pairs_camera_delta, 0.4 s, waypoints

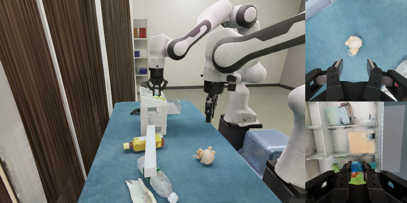R 25 -47 951, 1 94 34, 100 -2 3, 20. L 239 63 662, 1 94 34, -49 30 -82, 45. Camera 521, -1 -94 -34

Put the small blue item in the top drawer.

R: position x=+36 y=-15 z=-7 rotation rx=+0.7 ry=+27.5 rz=+9.6 grip=-19 | L: grip=-1
